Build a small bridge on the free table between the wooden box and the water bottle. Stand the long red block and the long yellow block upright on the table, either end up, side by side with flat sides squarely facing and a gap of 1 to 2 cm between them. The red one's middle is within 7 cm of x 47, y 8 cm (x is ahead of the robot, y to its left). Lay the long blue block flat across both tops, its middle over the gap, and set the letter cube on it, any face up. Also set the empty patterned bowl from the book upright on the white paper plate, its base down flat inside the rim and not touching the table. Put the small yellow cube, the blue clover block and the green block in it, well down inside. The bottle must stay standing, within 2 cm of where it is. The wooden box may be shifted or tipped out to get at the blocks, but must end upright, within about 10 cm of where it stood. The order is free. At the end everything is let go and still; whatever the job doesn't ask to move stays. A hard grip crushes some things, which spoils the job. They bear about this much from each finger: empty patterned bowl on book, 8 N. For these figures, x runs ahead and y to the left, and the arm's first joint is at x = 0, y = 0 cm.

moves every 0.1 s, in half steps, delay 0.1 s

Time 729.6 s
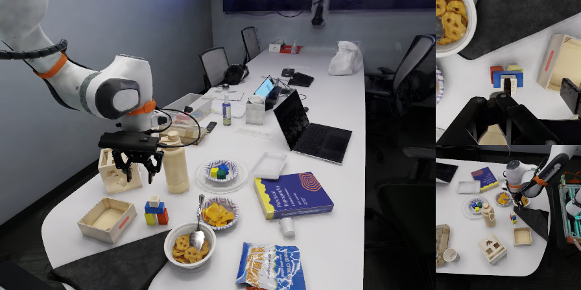C532 R438614386487599489401487503059e415469312

hold
hold
hold
hold
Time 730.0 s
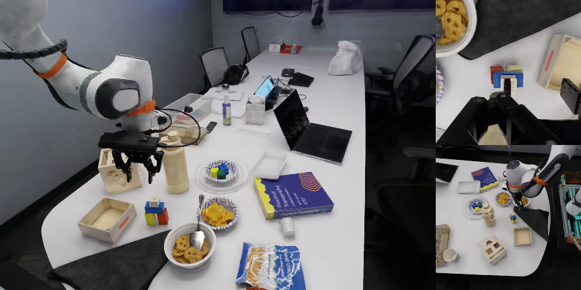C532 R438614386487599489401487503059e415469312

hold
hold
hold
hold
